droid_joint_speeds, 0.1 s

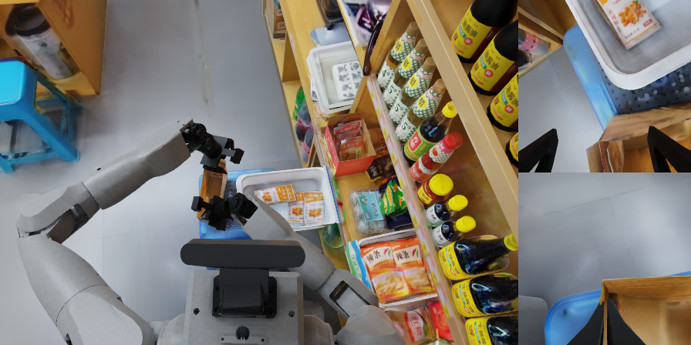R joints -15 -15 49 99 12 -45 49, 422 178 57, 6 68 -73, 99 -12 -3, 3. L joints 65 48 -81 -96 8 19 63, 579 95 166, 0 -41 -91, -92 35 -16, 71. Camera 27 -33 1287, 42 2 -91, 1 -100 -2

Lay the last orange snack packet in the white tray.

[0.00, 0.00, 0.00, 0.00, 0.00, 0.00, 0.00, 1.00, -0.07, 0.23, 0.06, -0.13, 0.05, 0.18, -0.22, 0.21]
